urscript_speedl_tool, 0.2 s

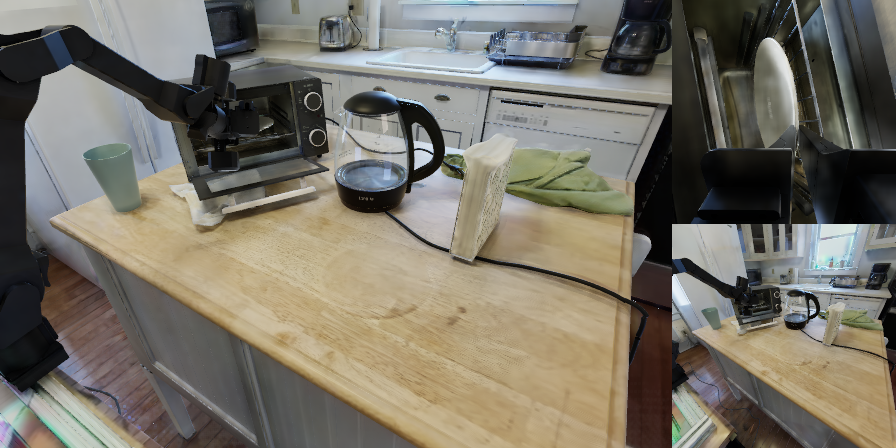R -253 293 847, -1 49 87, 0 87 -49, 1. Camera 408, -2 55 84, 100 3 0

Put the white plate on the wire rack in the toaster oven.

speedl(in_tool([-0.001, 0.013, 0.010, 0.00, 0.00, 0.00]), a=5)
rq_move(255)
